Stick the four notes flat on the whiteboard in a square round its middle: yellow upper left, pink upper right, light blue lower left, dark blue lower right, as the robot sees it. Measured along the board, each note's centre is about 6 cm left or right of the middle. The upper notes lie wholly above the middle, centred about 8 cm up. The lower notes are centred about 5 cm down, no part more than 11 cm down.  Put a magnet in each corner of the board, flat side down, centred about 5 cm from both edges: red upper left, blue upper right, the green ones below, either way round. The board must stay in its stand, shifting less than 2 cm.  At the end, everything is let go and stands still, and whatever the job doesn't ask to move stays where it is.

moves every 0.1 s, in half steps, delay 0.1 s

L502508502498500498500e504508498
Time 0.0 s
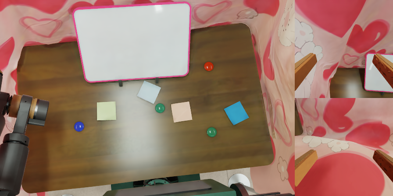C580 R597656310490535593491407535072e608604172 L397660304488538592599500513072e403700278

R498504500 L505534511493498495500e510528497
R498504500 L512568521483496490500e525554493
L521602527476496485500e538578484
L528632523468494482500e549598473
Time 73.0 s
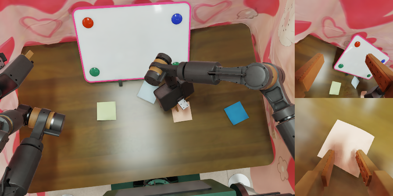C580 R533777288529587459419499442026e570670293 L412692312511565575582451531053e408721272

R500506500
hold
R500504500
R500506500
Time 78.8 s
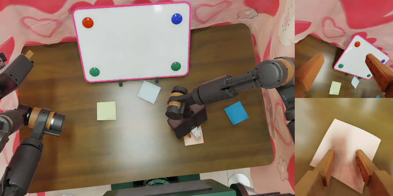C580 R546781261528587459417500444026e574659292 L412692312511565575582451531053e408721272

R513498475
R513500475
R515502476500502500500
R515502476
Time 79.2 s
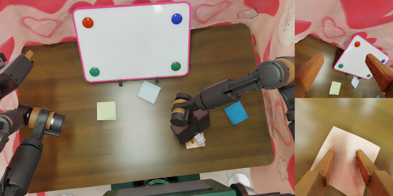C580 R549781255527587459417500445026e574657292 L412692312511565575582451531053e408721272

R510500481
R510498481
R513498477
R515502474
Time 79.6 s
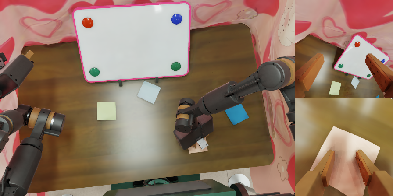C580 R551781251527587458416500445026e574656291 L412692312511565575582451531053e408721272

R515502474
R513500475
R523508458500502500500
R520500470
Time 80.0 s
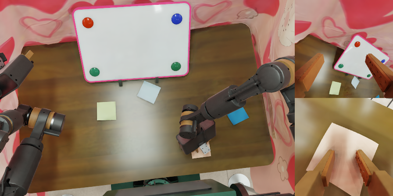C580 R554781246528587458417500445026e573654289 L412692312511565575582451531053e408721272

R518506468
R517500478
R510500483
R510498485
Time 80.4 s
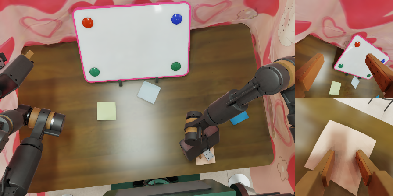C580 R556781241526587458416499446026e572652288 L412692312511565575582451531053e408721272

R508498487
R506500487
R505500489
R507498491
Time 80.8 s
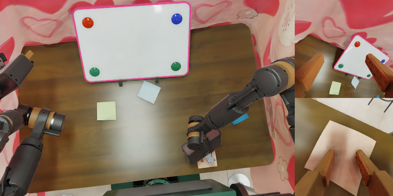C580 R557781238526587458416499446026e570651287 L412692312511565575582451531053e408721272

R507498491
R505502491
R505506491
R505504491
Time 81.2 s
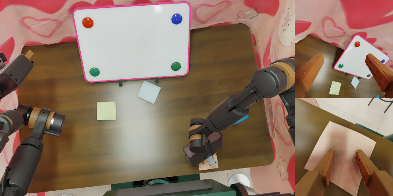C580 R558781236526587458416499446026e570651287 L412692312511565575582451531053e408721272

R505498494
R512508483498502498500
R507504491
R507506491e494504497
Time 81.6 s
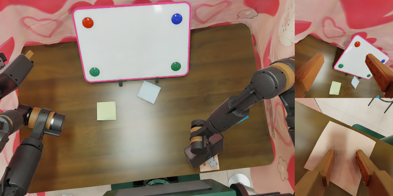C580 R559781235526587458416499446026e569650286 L412692312511565575582451531053e408721272

R503500492
R514510482e488508497
R518510484e488508497
R520510482e490510499
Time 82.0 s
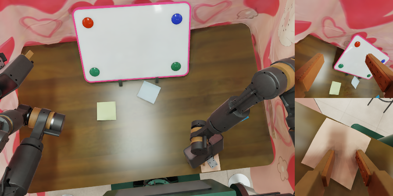C580 R558781235525587458416498446026e569650286 L412692312511565575582451531053e408721272

R516510484e490508499
R508508487
R508508487e490506497
R510506487e490506497
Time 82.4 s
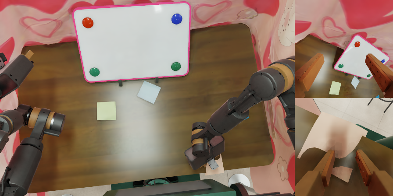C580 R559781234525587458416499446026e568650285 L412692312511565575582451531053e408721272

R511508489e492508499
R500500500500500500500
R500500500500500500500
R495494509
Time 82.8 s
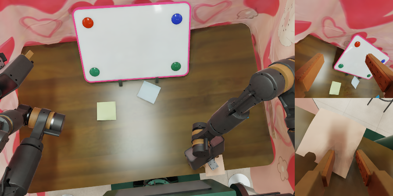C580 R559781234526587458415500447026e568650285 L412692312511565575582451531053e408721272

R498498504
hold
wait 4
R498488500
R500478500
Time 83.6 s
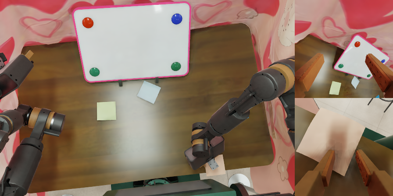C580 R559780235525588459415500447026e568649285 L412692312511565575582451531053e408721272

R500486502
hold
hold
hold
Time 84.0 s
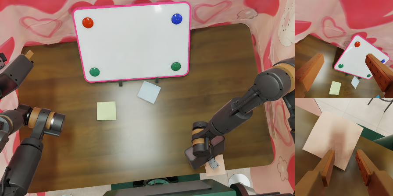C580 R559778234525588459416499446026e570647285 L412692312511565575582451531053e408721272

R502500498
R504502498
R506502501
R506500499
R506500499
R506502499
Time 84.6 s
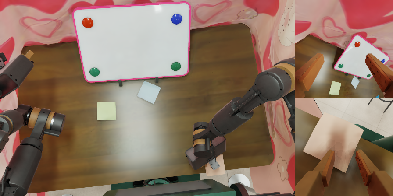C580 R560778234525588459415499447026e570647285 L412692312511565575582451531053e408721272

R506502499
R506500499
R504500500
R506502501
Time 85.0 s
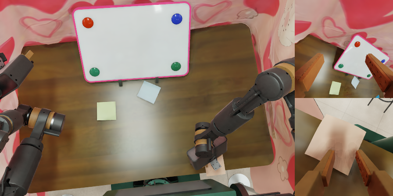C580 R561778234525588459415499447026e570647285 L412692312511565575582451531053e408721272

R506502499
R506500499
R506500499
R506502499
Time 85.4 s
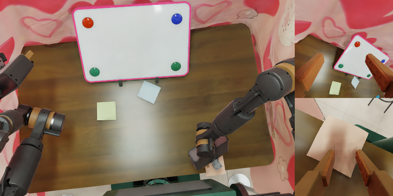C580 R562779234525588459415499447026e570646285 L412692312511565575582451531053e408721272

R506500499
R506500499
R506502501
R506502501
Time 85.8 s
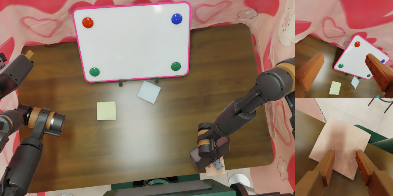C580 R563779234525588459415499447026e570646285 L412692312511565575582451531053e408721272

R506500499
R504500498
R504500498
R504502498
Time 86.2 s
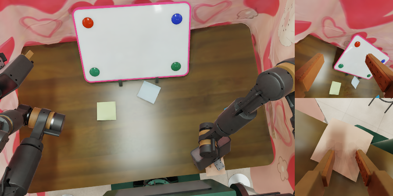C580 R564779234525588459415499447026e571646285 L412692312511565575582451531053e408721272

R506502499
R506502499
R506502501
R506500501
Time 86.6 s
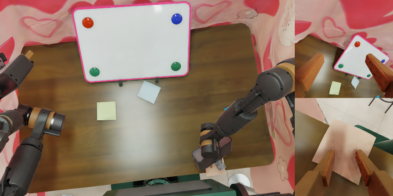C580 R565779234525588459415499447026e571646285 L412692312511565575582451531053e408721272

R506500499
R506502499
R504502498
hold
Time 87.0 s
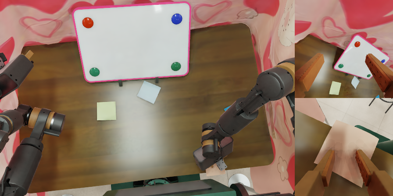C580 R566780233525588459415499447026e571646285 L412692312511565575582451531053e408721272

R500502500
R500504500
hold
R502502500
R500502500
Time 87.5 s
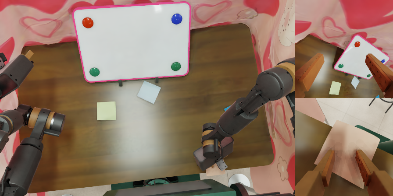C580 R567780233525588459415499447026e571647285 L412692312511565575582451531053e408721272

R500504500
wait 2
R500502500
R500504500
hold
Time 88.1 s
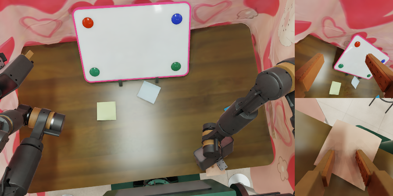C580 R567781233525588459415499447026e571647285 L412692312511565575582451531053e408721272

R500502500
R500504500
hold
R500502500
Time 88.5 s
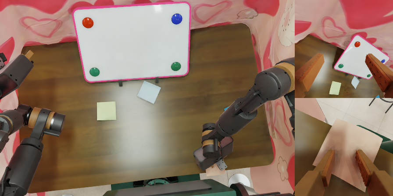C580 R567781233525588459415499447026e570648285 L412692312511565575582451531053e408721272

R500504500
hold
R500500500
hold
R500500500
R500498502
R500496502
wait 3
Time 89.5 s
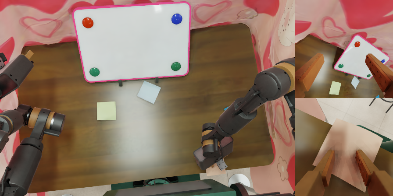C580 R567781234525588459415499447026e570648285 L412692312511565575582451531053e408721272

R500500498
R502502496
R502506496
R501506494
R498502496
R499504490e487504494
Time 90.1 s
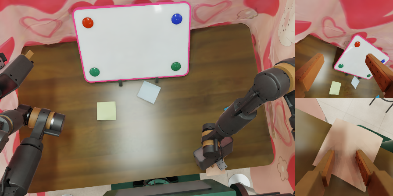C580 R566781233525588459415500447026e569647285 L412692312511565575582451531053e408721272

R494502485e485502492
R494504481
R495502487
R494506483e481506492
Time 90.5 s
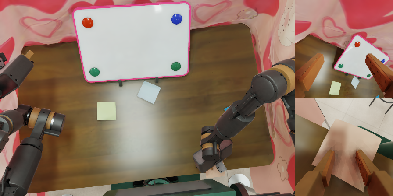C580 R565781231525588459415499447026e568647284 L412692312511565575582451531053e408721272

R497500492
R497506488e484508496
R501492494
R500478500
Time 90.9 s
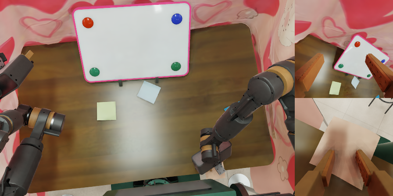C580 R565781230525588459415499447026e567647283 L412692312511565575582451531053e408721272

R502470500500500498540
R500466498500500498540
R500460498500500500536
R500450498500500502525
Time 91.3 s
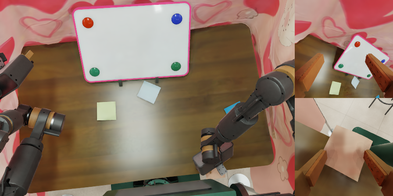C580 R566773230526587459416500446058e570641281 L412692312511565575582451531053e408721272

R498470500502500502514
R498494502
hold
hold
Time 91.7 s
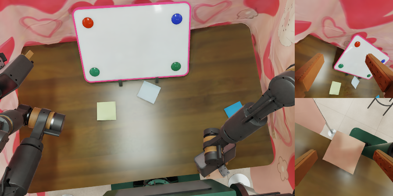C580 R565769229525588459416499446072e573637280 L412692312511565575582451531053e408721272

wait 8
R500502502500500500460
R502504502500500500460
R502504500500500500464
R502506500500500500475
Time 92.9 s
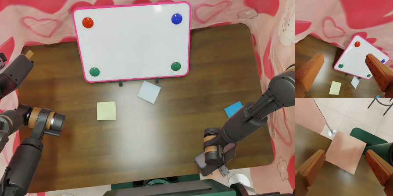C580 R566770229525588459415500447039e573637281 L412692312511565575582451531053e408721272

R502506502500500500487
R502504502500500500495
R502506502
R502504502
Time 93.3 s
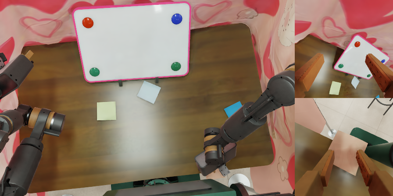C580 R566771230525588459415500447027e572638281 L412692312511565575582451531053e408721272

R502504502
R502506502
R502506502
R502504502
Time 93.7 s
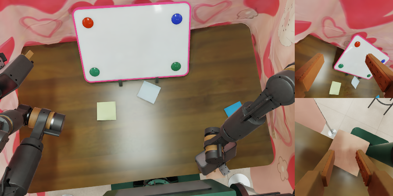C580 R566772230525588459415500447026e572639281 L412692312511565575582451531053e408721272

R502504502
R502506502
R502506500
R502504500
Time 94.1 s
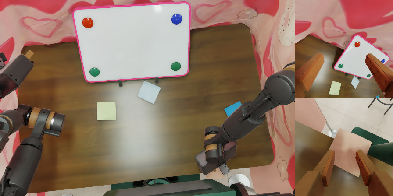C580 R567773230525588459415500447026e572640282 L412692312511565575582451531053e408721272

R502504502
R500506502
R500506500
R502506500
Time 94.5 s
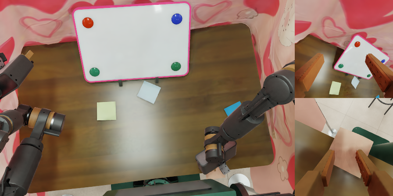C580 R567774231525588459415500447026e572641282 L412692312511565575582451531053e408721272

R502506502
R502504502
R502506502
R500504500
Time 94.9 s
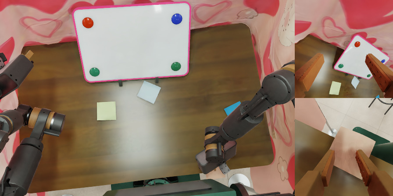C580 R567775231525588459415500447026e571641282 L412692312511565575582451531053e408721272

R500504500
R500506500
R500506500
R500506500
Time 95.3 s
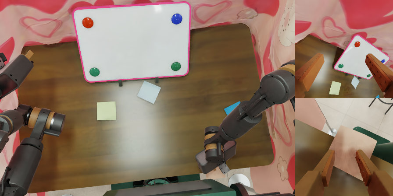C580 R567776231525588459415500447026e571642282 L412692312511565575582451531053e408721272

R500506500
R500504500
R500504500
R500504502
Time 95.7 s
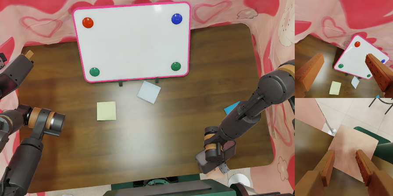C580 R567777231525588459415499447026e570643283 L412692312511565575582451531053e408721272

R500506500
R500506500
R500506500
hold
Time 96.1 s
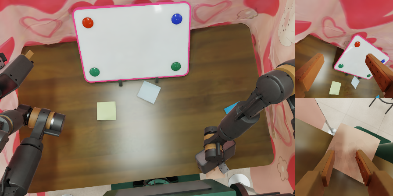C580 R567778231525588459415499447026e569644283 L412692312511565575582451531053e408721272

R500504500
R500504500
R500504500
R500506500
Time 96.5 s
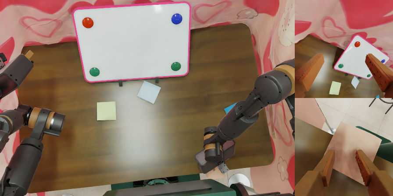C580 R567779231525588459415499447026e569645283 L412692312511565575582451531053e408721272

R500506502
hold
R500502500
R500504500
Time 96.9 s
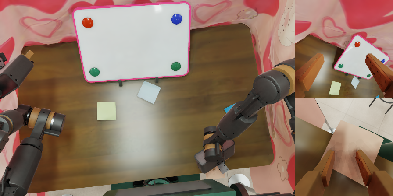C580 R567780231525588459415499447026e569646283 L412692312511565575582451531053e408721272

hold
R500502500
R500504500
hold
